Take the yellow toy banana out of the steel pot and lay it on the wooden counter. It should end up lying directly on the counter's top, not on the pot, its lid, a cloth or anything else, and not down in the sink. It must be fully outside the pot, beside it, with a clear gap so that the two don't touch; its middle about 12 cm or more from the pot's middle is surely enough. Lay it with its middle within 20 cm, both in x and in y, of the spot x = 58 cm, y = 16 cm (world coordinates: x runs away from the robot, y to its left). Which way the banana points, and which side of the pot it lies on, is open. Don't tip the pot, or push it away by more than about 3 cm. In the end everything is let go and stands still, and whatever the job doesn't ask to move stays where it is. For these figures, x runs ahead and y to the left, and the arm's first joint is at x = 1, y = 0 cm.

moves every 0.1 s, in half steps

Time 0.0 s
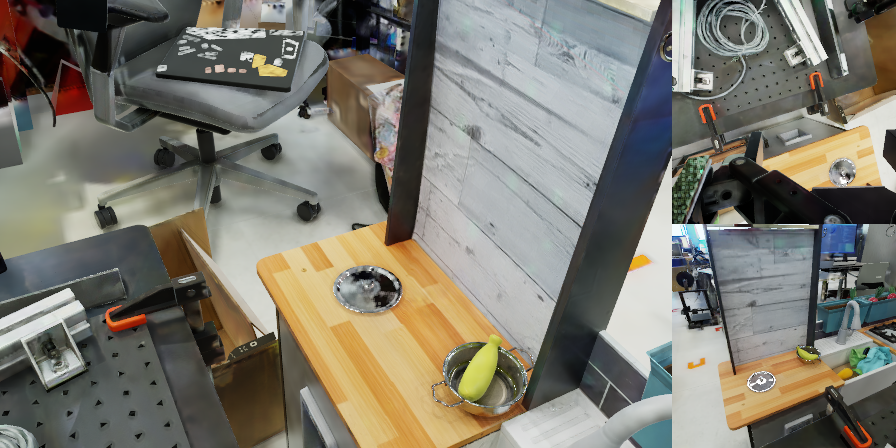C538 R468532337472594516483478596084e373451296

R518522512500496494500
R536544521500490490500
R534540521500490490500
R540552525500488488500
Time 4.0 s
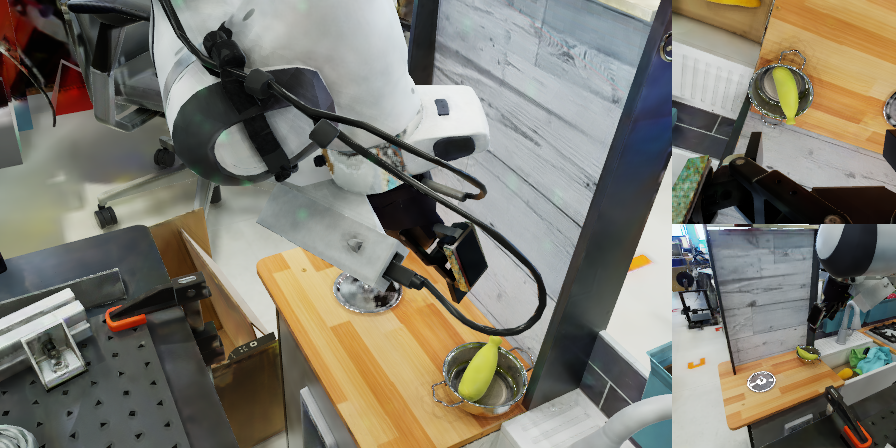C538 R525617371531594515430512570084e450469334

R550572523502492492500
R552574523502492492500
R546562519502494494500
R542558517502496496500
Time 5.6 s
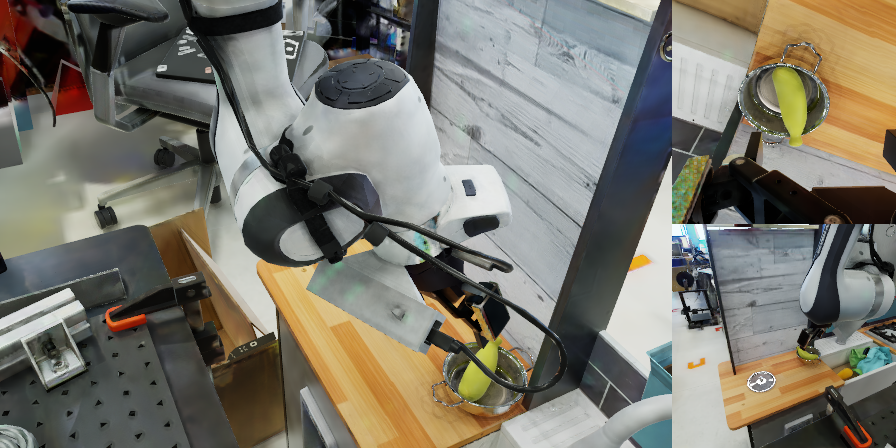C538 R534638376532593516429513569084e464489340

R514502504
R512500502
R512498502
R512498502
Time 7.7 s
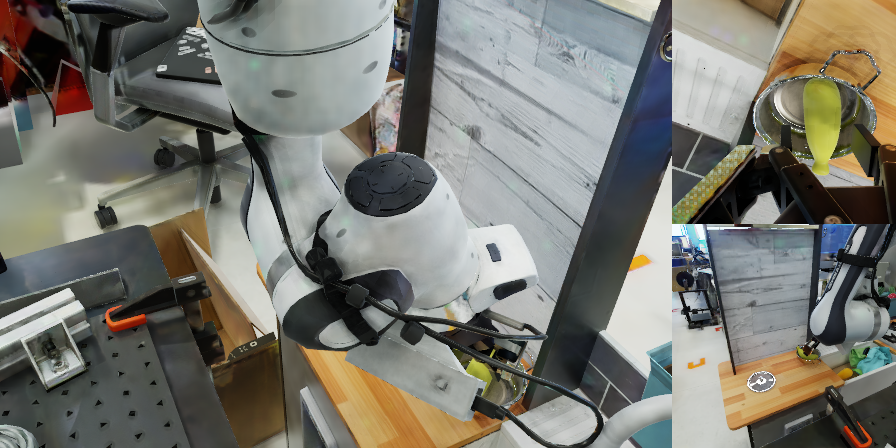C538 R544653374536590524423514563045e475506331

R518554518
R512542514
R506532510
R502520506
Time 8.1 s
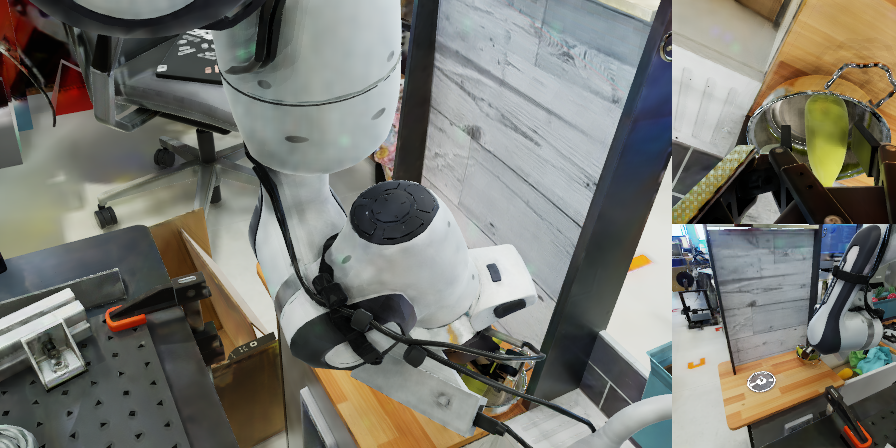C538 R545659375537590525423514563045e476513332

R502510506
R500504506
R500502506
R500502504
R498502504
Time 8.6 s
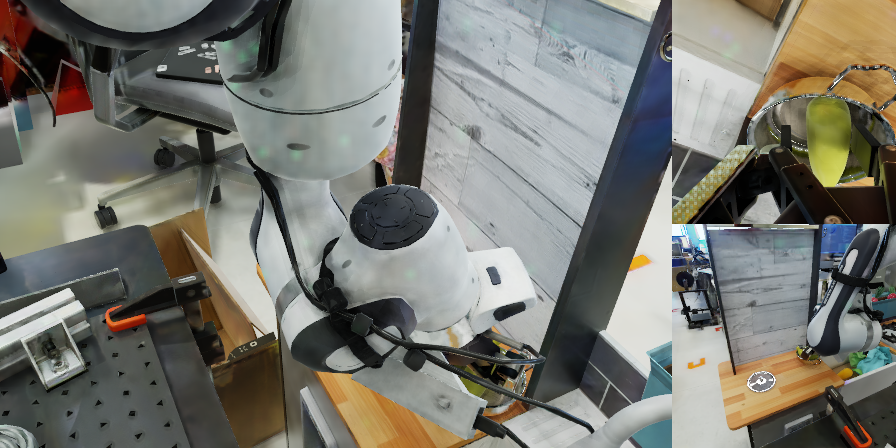C538 R546660376537589525423514563045e477514332

R498502504498500500460
R498502502498500500460
R500500500498500500460
R502500496498500500468
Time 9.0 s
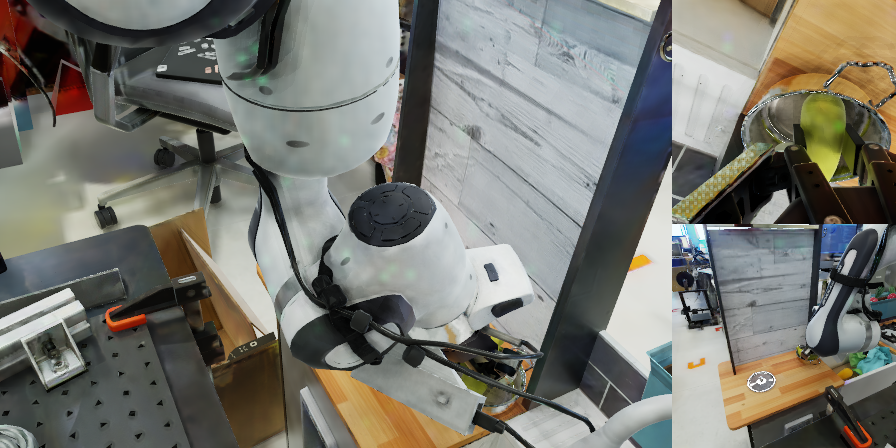C538 R545660377537589525423515562027e476514333

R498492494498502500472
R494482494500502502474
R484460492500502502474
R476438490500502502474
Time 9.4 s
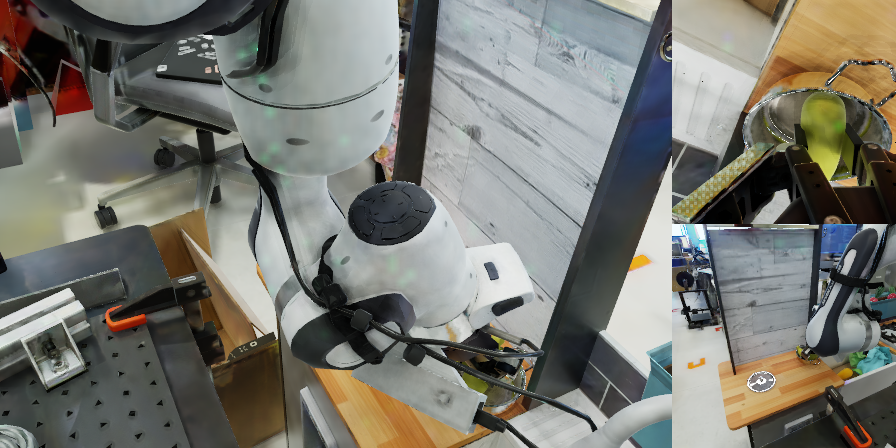C538 R545659377538589525423515561026e476513333

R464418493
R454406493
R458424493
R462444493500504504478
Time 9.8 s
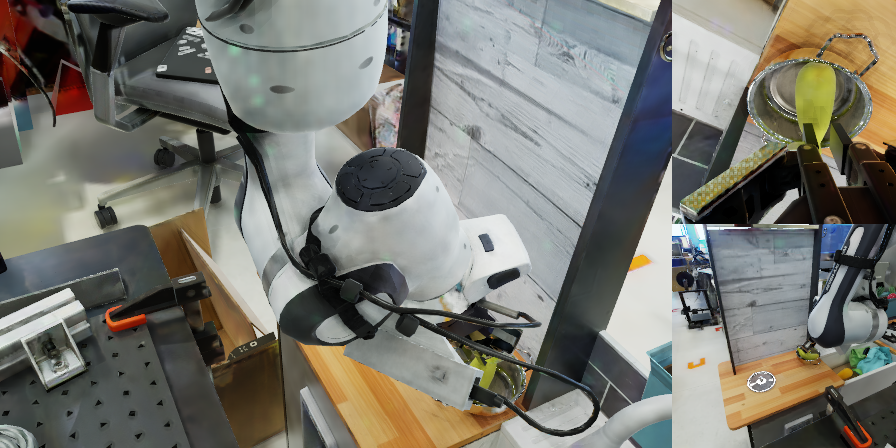C538 R543650377538589525422516561009e474505333

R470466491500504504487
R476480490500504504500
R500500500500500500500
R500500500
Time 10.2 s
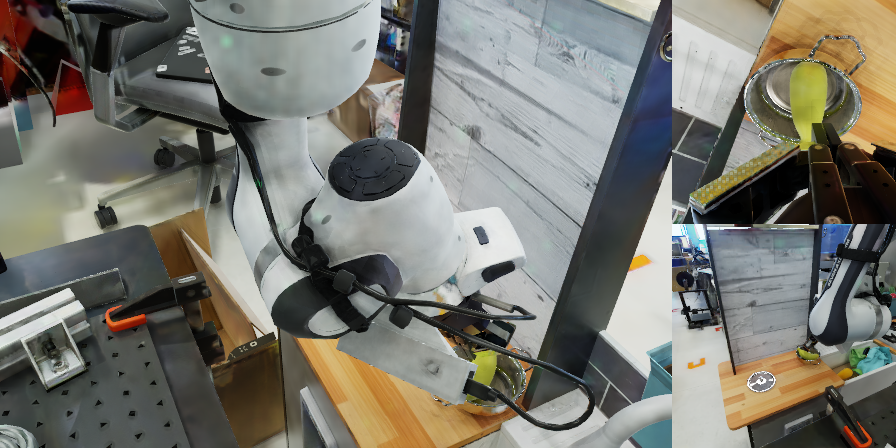C538 R542649377538589525422516561001e474503333

hold
hold
R506504496500502502540
R512510490500504506540
R516520490500504506540
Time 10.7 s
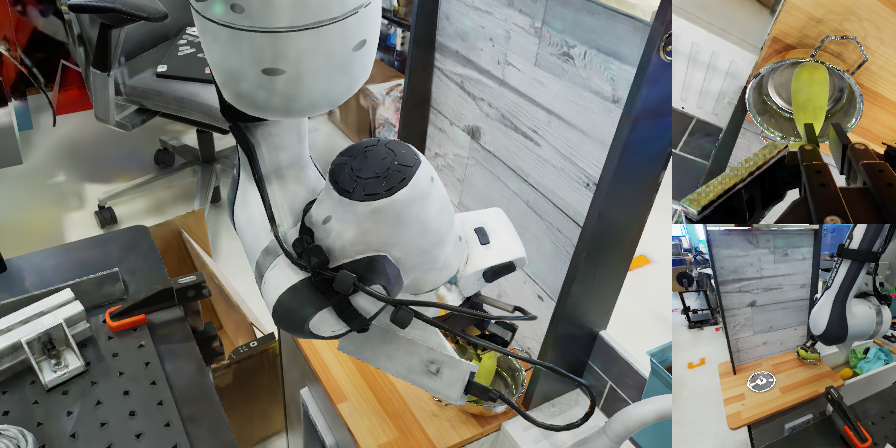C538 R542649376538589525422516561017e474503333

R518530490500504506532
R516542494500502506523
R516550500500502506514
R512544502
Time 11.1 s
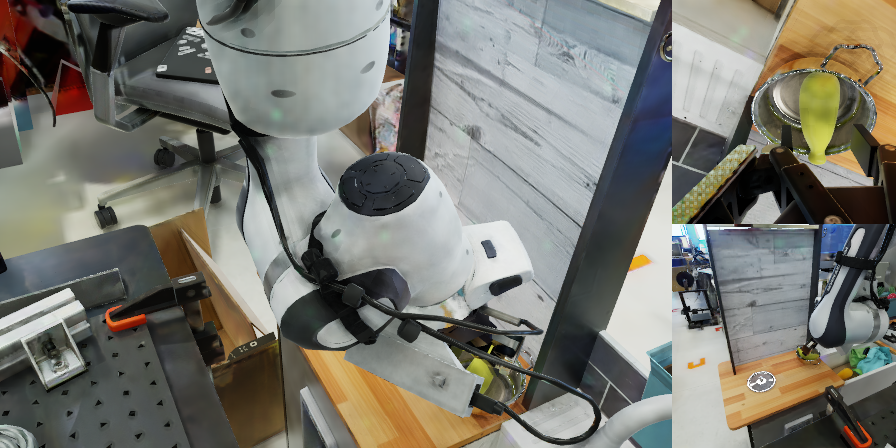C538 R544652376538589525423516562044e475506332

R512540504
R512536504
R510532504
R510530504
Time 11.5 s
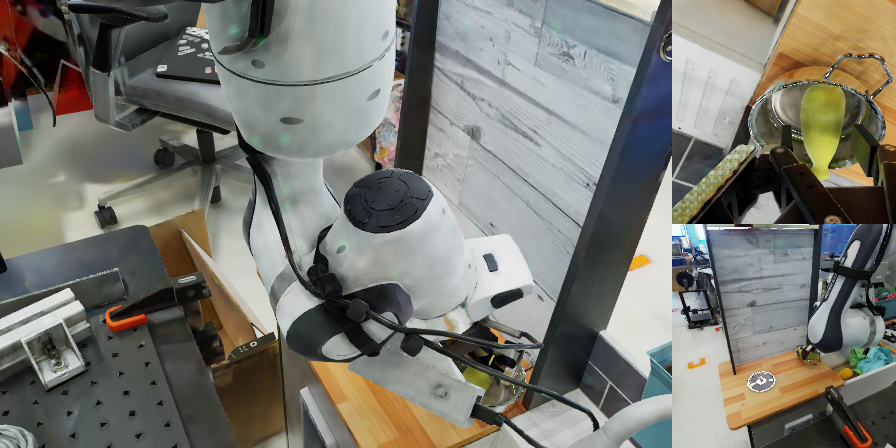C538 R545656376538589525423515562044e476510333

R506530504
R504530504
R504524504
R502522502
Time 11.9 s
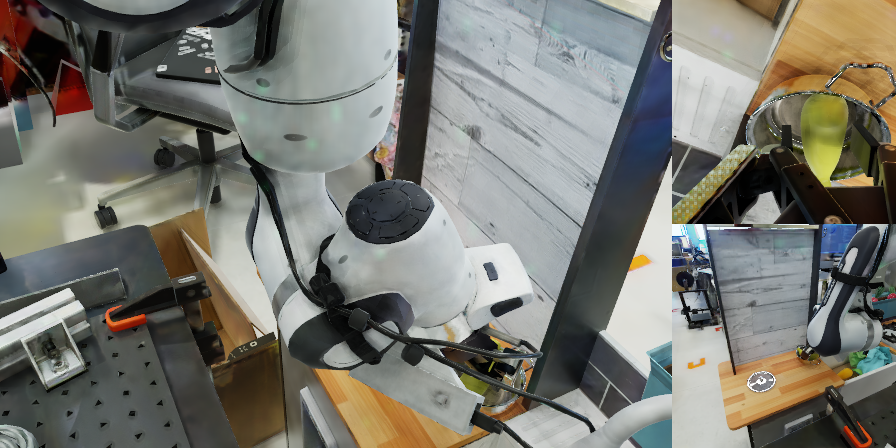C538 R545659376538589525423515563044e476513333

R502518502
R502516502
R502514502
R502512502
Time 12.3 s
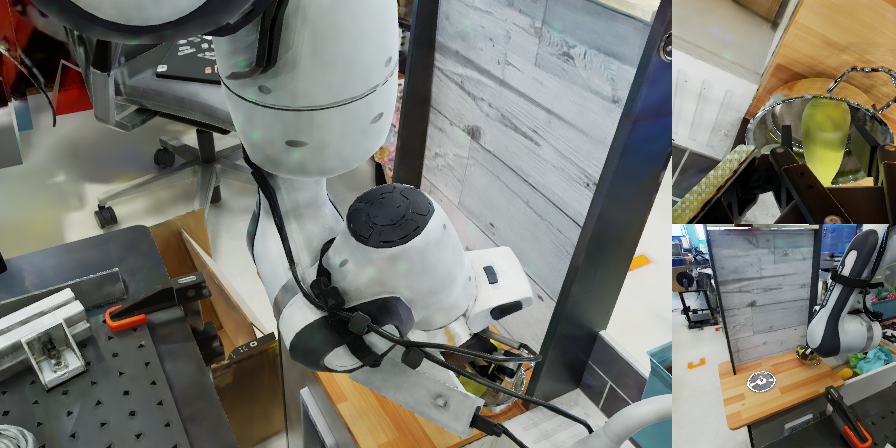C538 R545660376538589525424515563044e476514333

R502510502
R502510502
R502508502
R500506502
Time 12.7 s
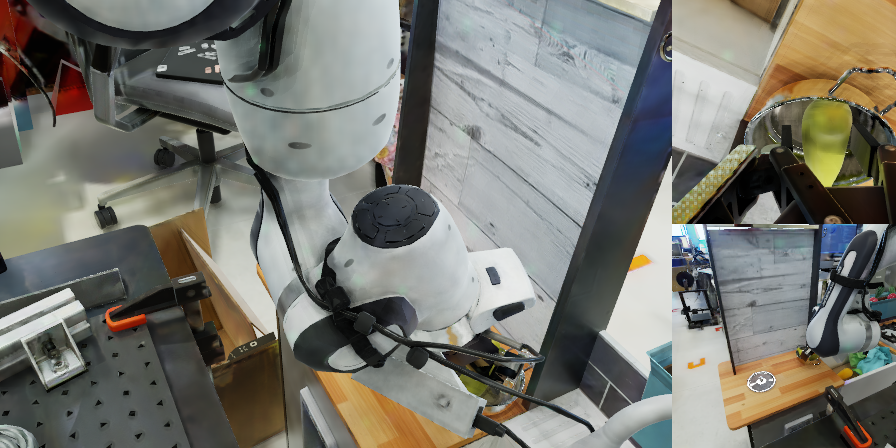C538 R545661376536590524423514562044e476514333

hold
hold
hold
hold
hold
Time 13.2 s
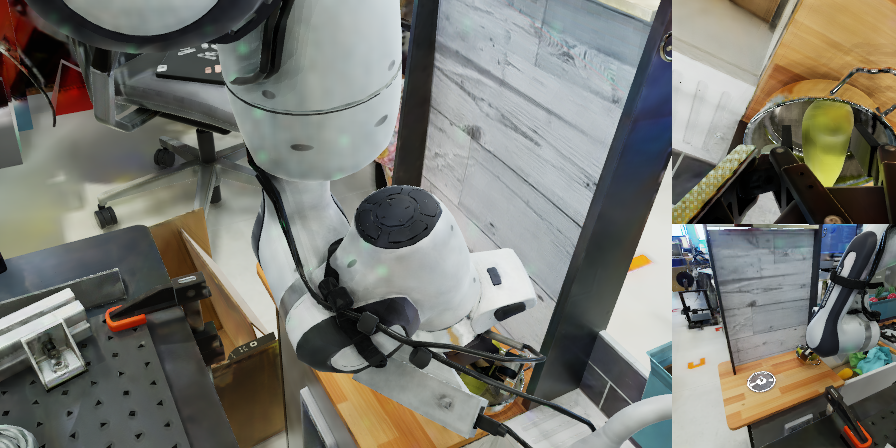C538 R545661376536590524423514562044e476515333

R500500498502500500460
R500500498502500500460
R500500498502502500460
R498500500502502500469
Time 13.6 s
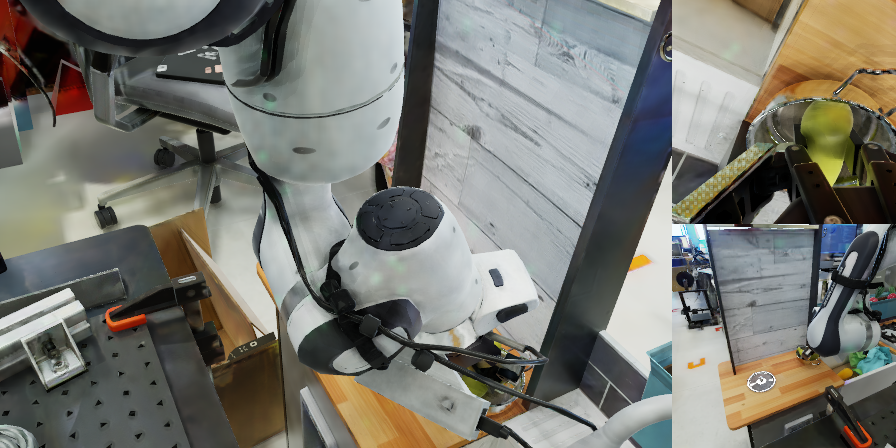C538 R546661376536590525423514562026e477515332

R496500502500502500474
R496500502500500500474
R496500502500500500475
R496500502
R496500502
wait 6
R498494500
R496488500
R494474498
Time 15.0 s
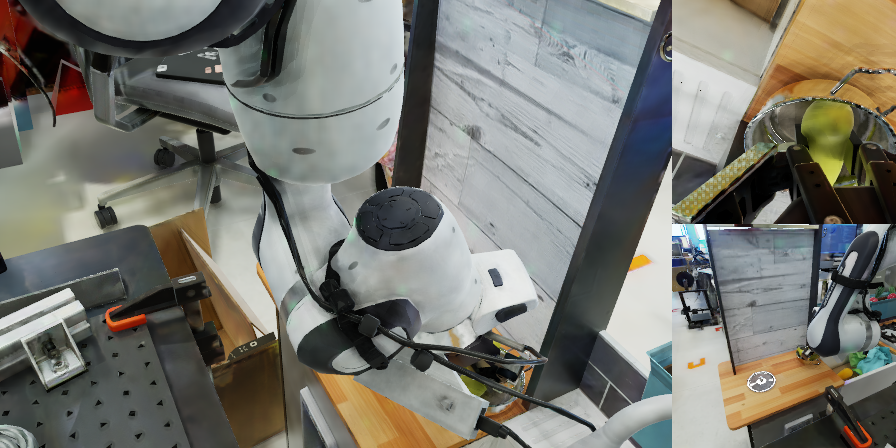C538 R545661376536590525422514562025e477514332

R490462498
R486444496
R484428496
R478416496
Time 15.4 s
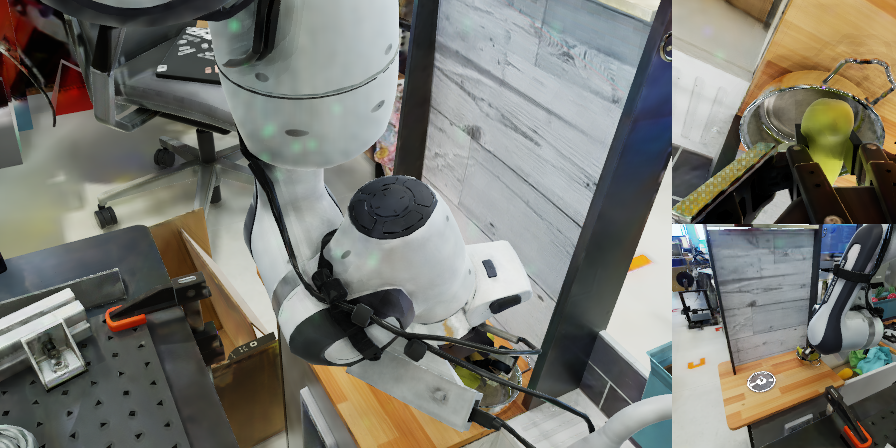C538 R543658377535590525422513561025e476511332

R474408496
R478426494
R486444492
R494462492
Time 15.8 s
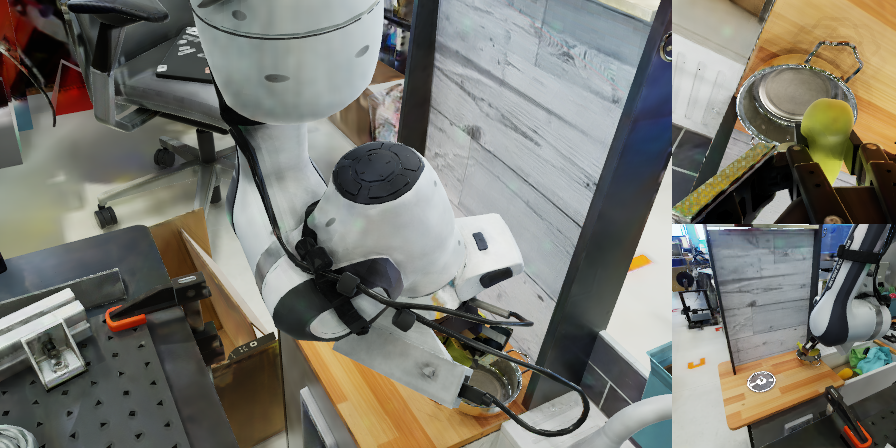C538 R540650377535590525422513561025e474503332

R502472492
R506476494
R506480496
R506484496
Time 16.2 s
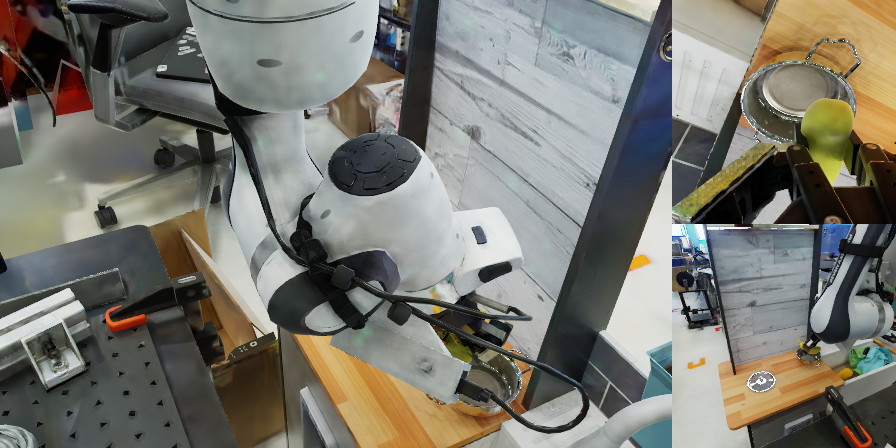C538 R540648376535590525423513562025e473501332

R504492498
R502498498
hold
R502504498
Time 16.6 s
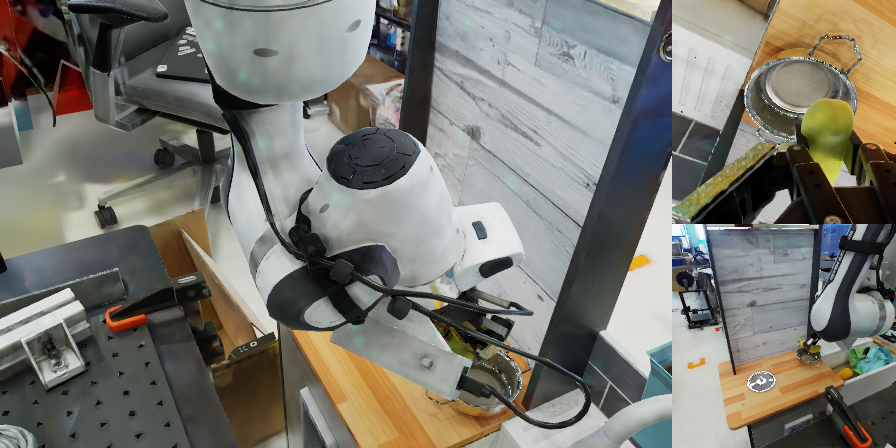C538 R540647376536590525423514562025e473500333

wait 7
R484502514500502502490
R468500527498504504490
R451500537496506508490
R441498543494506512490
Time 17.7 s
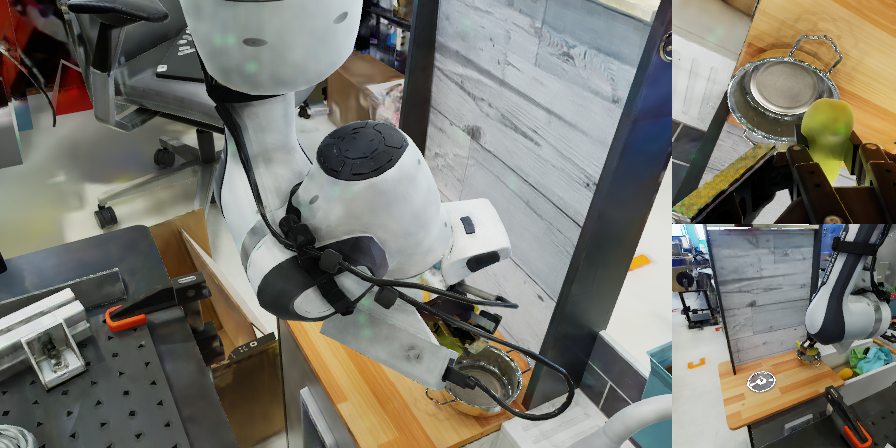C538 R536648380535591524423513563025e471500337

R437494541492506514490
R437494537490508516490
R437498531488508518490
R436502529488508520490
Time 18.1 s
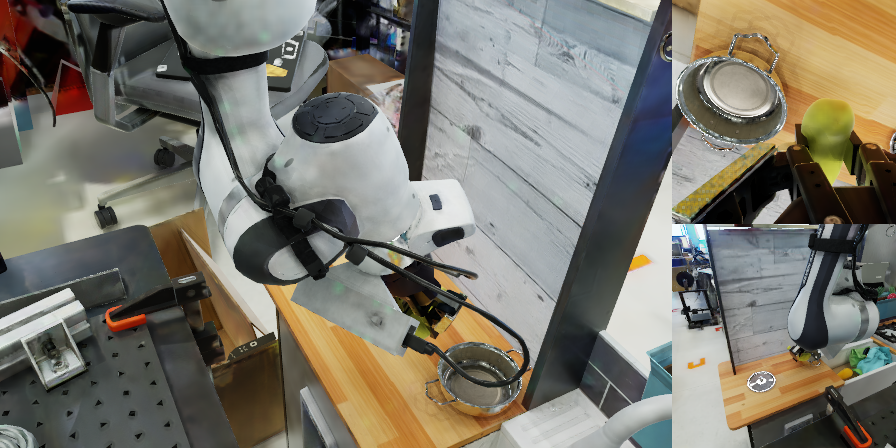C538 R528648387531593519425512565025e466498346

R438512527490508520490
R442522525490508520490
R454534517490508518490
R466540511492506516490
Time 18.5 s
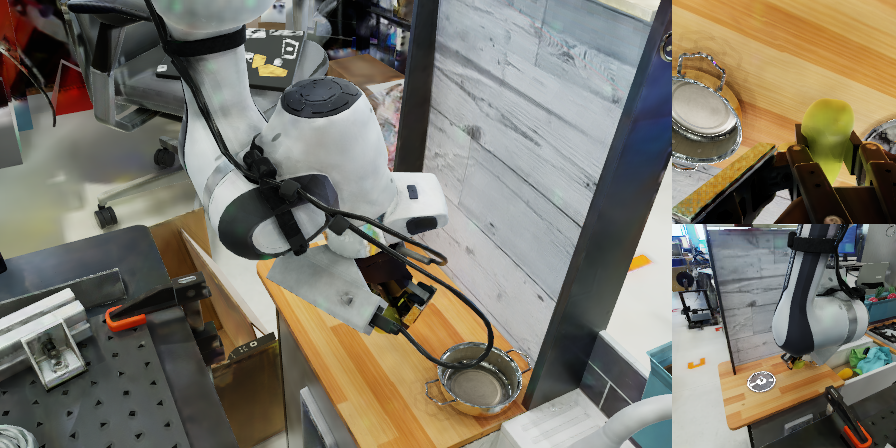C538 R520651391525596515426509567025e461497353

R480542508494506512490
R490546504496504510490
R496546502496504508490
R498544502496502506490
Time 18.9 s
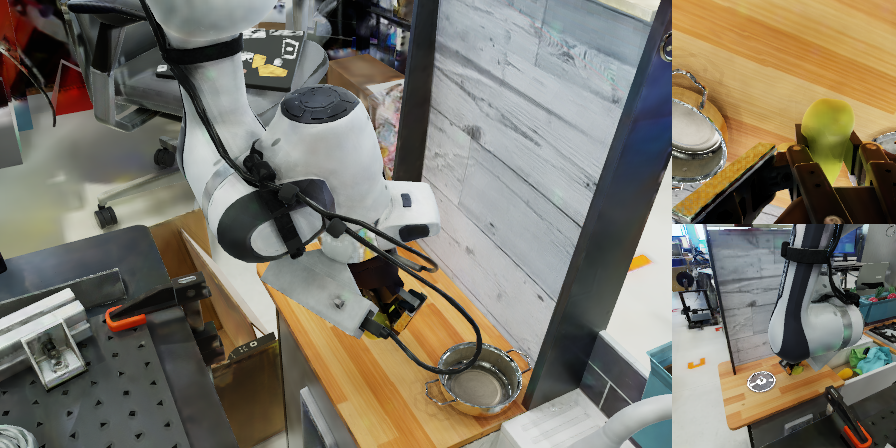C538 R518655392523597513427508568025e460500356

R500536502498502506490
R498534504
R500532504
R500528504
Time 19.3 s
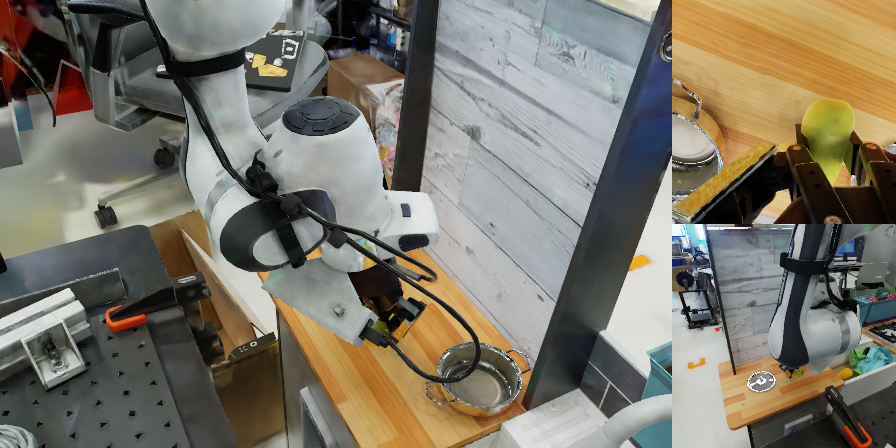C538 R518658392522597512427508568025e461502356

R500528504
R500526504
R500522504
R500518504
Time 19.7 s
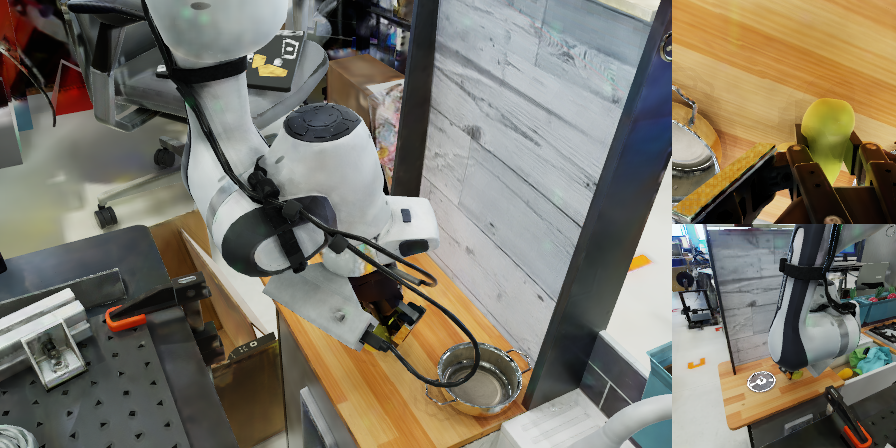C538 R518660392522597512427508568025e461504357

R500516504
R498514504
R498512502
R498510502
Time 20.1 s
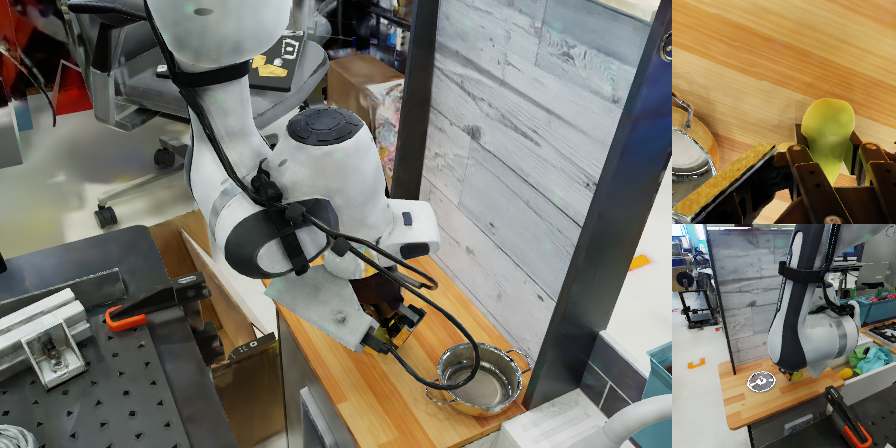C538 R518661392521597512427508568025e461505357

R498504502
hold
hold
hold
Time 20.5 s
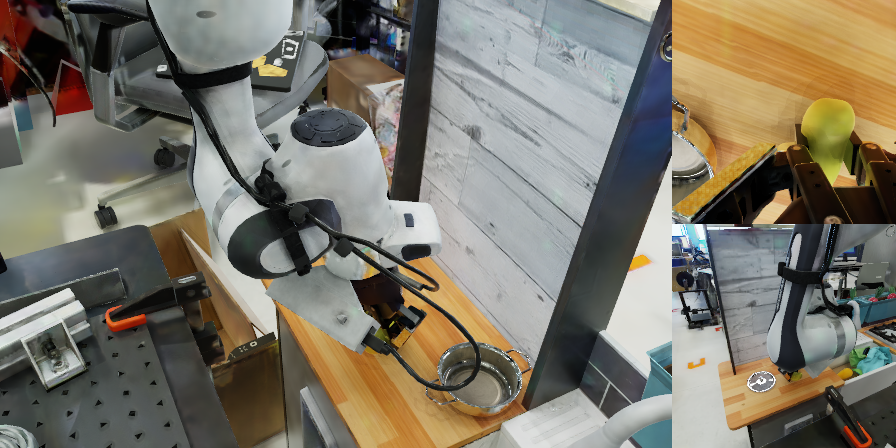C538 R518662392520597512427507568025e462506357

hold
hold
hold
hold
hold
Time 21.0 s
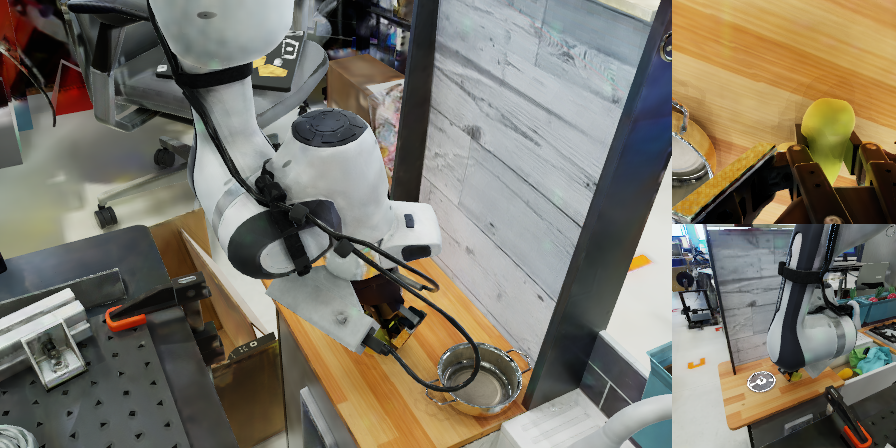C538 R518662392520597512427507568025e462506357

R500498498500500500532
R500498498500500500532
R500496498500500500532
R498496498500498500523
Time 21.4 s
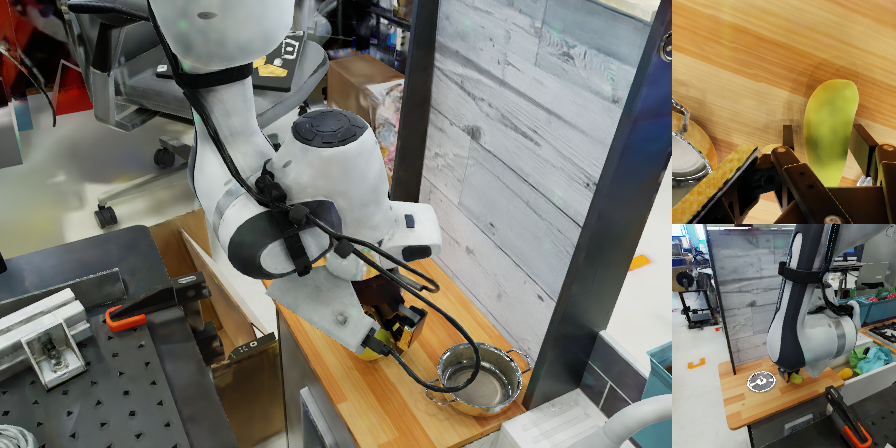C538 R518662392520597512427507569047e462505357

R498480500500498500515
R498462500500498500506
R494424496498498500528
R486390492498498500527
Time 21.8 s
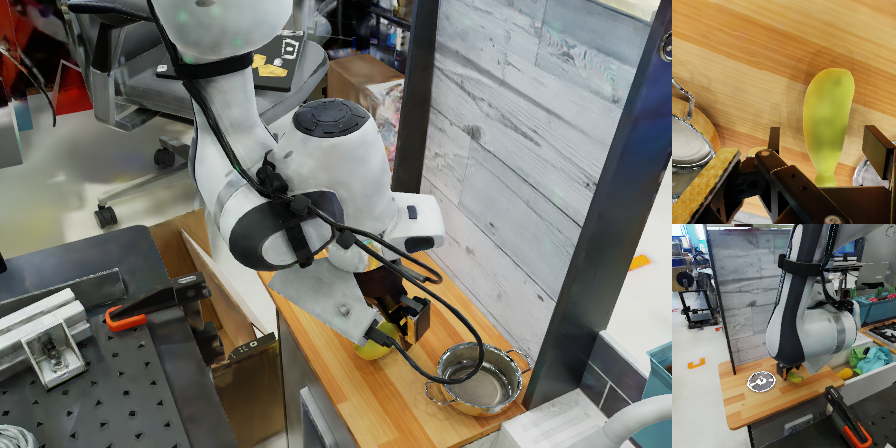C538 R519658393521597513428506569065e461502356

R470366485498498500525
R456356477496498502515
R456392475496498502506
R464430475
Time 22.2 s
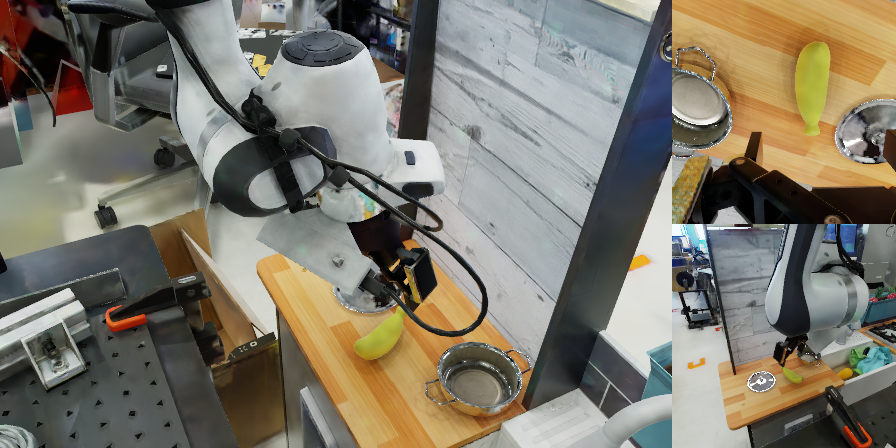C538 R516641393521597514427506568084e456488353

R474466478
R482488482
R488496486
R494496490
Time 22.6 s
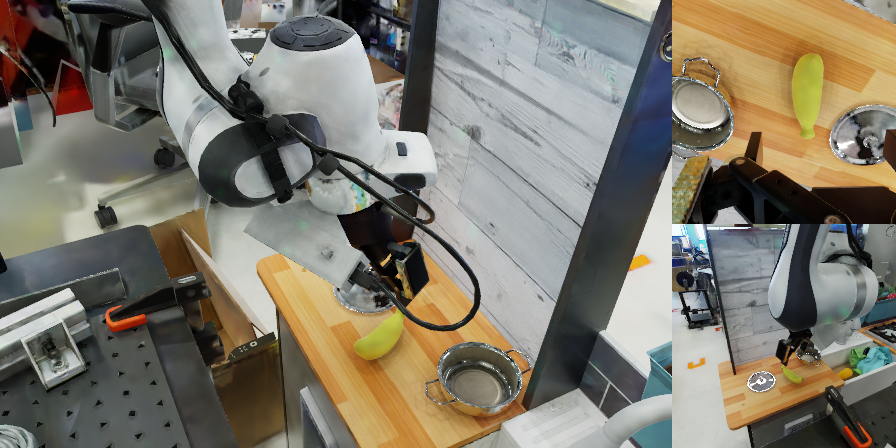C538 R514639391520597513427506568084e454484352

R498494494
R500492498
R500494500
R500496500
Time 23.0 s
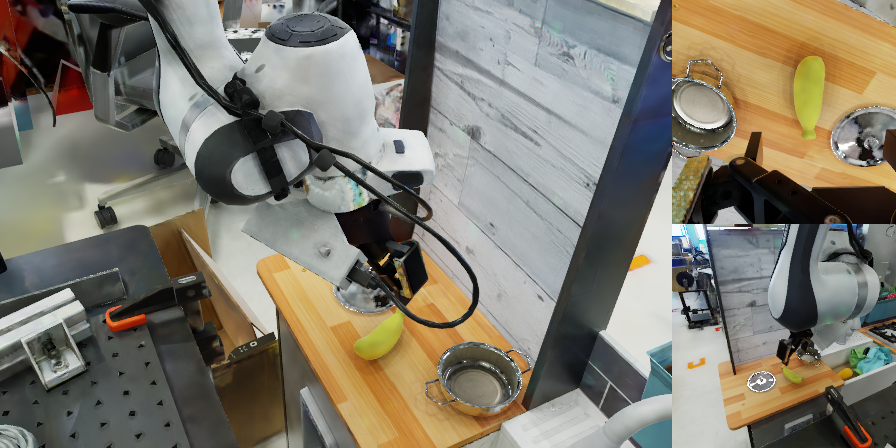C538 R514638391520597512427507568084e453483352

hold
hold
hold
hold
